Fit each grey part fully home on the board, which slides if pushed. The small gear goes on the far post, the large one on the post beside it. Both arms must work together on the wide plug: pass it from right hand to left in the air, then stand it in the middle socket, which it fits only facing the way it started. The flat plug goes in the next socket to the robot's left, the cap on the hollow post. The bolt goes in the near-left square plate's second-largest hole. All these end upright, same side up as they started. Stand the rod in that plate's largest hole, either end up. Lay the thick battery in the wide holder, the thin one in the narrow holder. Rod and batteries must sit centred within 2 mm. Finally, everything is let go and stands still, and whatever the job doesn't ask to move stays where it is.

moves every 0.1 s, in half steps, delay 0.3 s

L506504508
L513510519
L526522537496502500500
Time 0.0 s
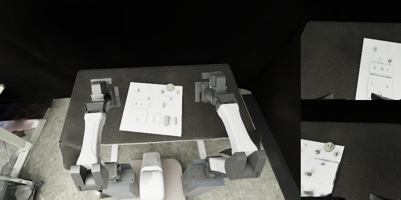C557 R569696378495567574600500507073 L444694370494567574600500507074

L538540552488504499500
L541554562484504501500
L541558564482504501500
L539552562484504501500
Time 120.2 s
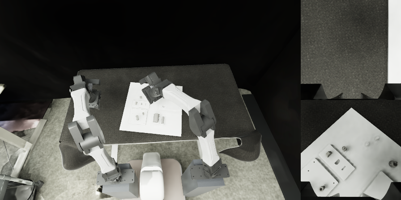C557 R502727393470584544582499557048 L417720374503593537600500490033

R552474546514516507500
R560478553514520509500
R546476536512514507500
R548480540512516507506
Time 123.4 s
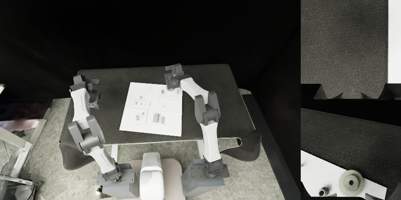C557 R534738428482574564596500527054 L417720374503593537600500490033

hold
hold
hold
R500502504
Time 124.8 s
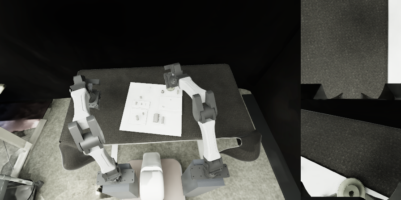C557 R532742433481574564596500528054 L417720374503593537600500490033

R500514502
R502514500
R502512498
R502508498
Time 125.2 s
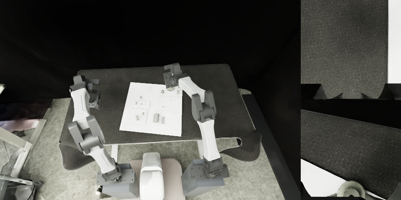C557 R532743435481574565596500528054 L417720374503593537600500490033

R502506498
R502504498
R502504498
R502504496
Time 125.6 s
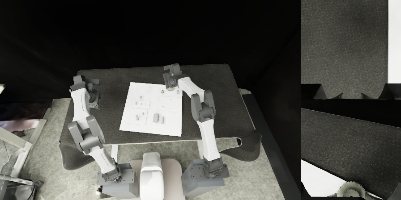C557 R532744435481574564596500528054 L417720374503593537600500490033

R502504496
R502504496
R502504496
R502502498
hold
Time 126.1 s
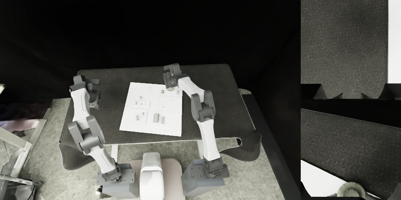C557 R532744435481574564596500528054 L417720374503593537600500490033

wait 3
R500500500500500500460
R500500500500500500460
R500500500500500500461
R500502498500500500471
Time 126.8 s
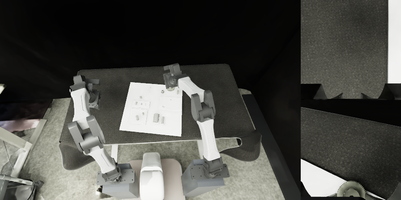C557 R532745435481575564596500528047 L417720374503593537600500490033

R500502498500500500471
R500502498500500500471
R500490500
R500478502504500500490
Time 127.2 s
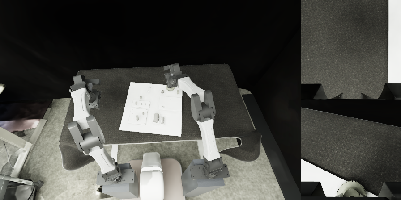C557 R532744435481575564596500529030 L417720374503593537600500490033

R498452502506498502490
R496424502506496502490
R480388499508492502490
R464352504516486505490
R442356505522484509490
R416374494520480509490
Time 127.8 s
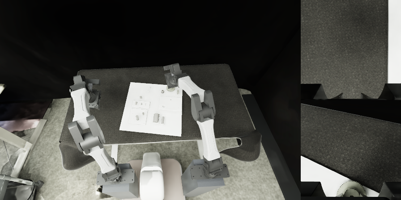C557 R532743433482578560596500529030 L417720374503593537600500490033

R401394479516478509490
R391420477516478509490
R395446477516480509490
R401464477514482509490
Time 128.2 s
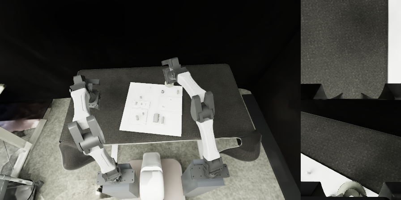C557 R527731433478576562594499534030 L417720374503593537600500490033

R435468483510488506490
R439490479506488504490
R439506481506490504490
R433518481504490504490
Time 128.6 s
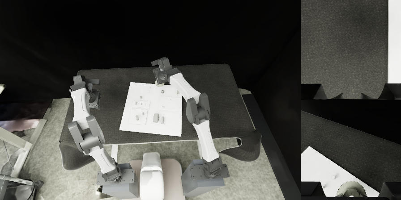C557 R509727430469571563589499545030 L417720374503593537600500490033

R445530473498490502490
R453542474496492500490
R465548478494496500490
R471552481494498500490
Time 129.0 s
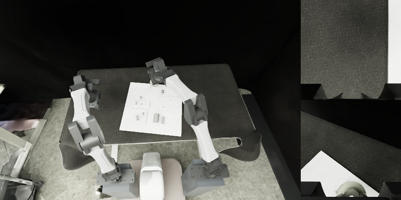C557 R502725430465567565587499549030 L417720374503593537600500490033

R471548481494498500490
R473544479494498500490
R477534481494498500490
R483534481494500500490
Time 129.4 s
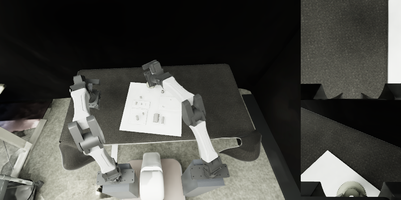C557 R497729429462566564586499551030 L417720374503593537600500490033

R485534483
R485536485
R485540483494502500490
R487538483494502500490
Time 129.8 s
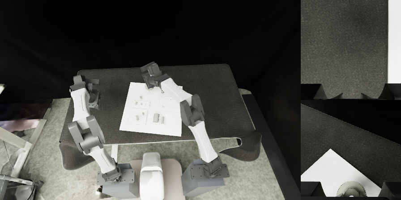C557 R494732428461567564585499553030 L417720374503593537600500490033

R489532481494502498490
R491528484494502498490
R493522486
R493522486
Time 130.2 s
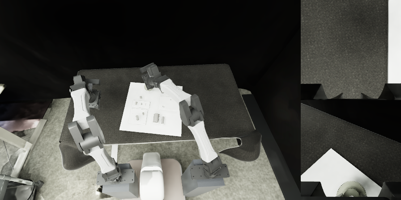C557 R493734428461567564585499553030 L417720374503593537600500490033

R493522486
R495520486
R496514492
R498506498
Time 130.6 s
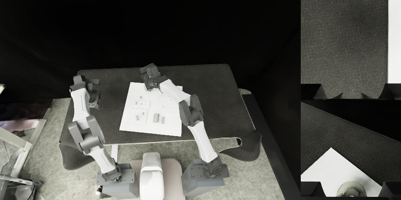C557 R493735427462567563585499552030 L417720374503593537600500490033

hold
hold
hold
R502502500
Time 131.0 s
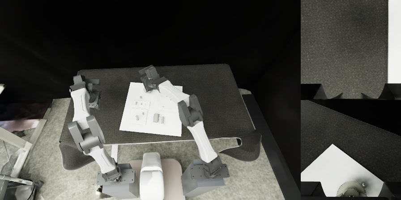C557 R492737426462569562585500552030 L417720374503593537600500490033

R502506500498498500490
R502510498
R502512498
R502512498496498498490
R502514498
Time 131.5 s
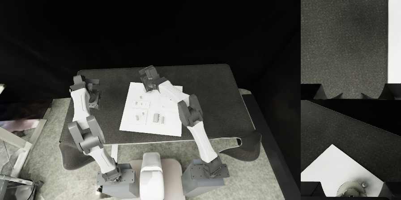C557 R492738426462568562586500552030 L417720374503593537600500490033

R502512500
R502504502
R500500500
R500502500
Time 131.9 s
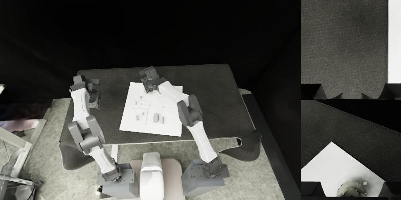C557 R492740425463570561586500552030 L417720374503593537600500490033

R502502500
hold
R500502502496498500490
R500504502494500498490
R500504504
R500504506
R500504506
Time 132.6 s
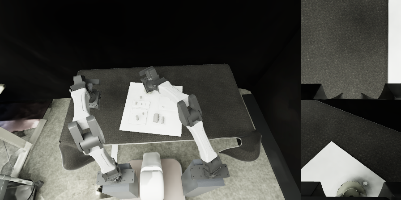C557 R492740426463570561586500552030 L417720374503593537600500490033

R500502504
R500500504
R500498504498500500490
R502504504496500498490
